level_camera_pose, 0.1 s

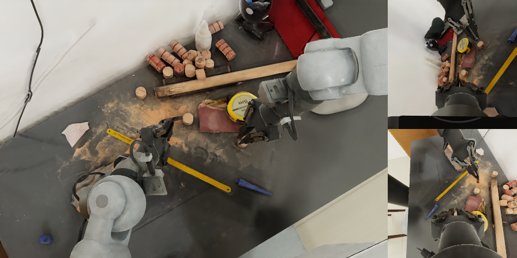R 100 1031 232, -38 90 -20, -33 7 94, 12. L -50 1034 273, 31 65 69, 22 66 -72, 10. Camera 1098, 0 97 24, 100 0 0
R525758308462590480467507594012 L487758318531565569522566428010

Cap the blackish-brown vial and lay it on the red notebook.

R525755314460590484476506597000 L497756319535560572516572433000
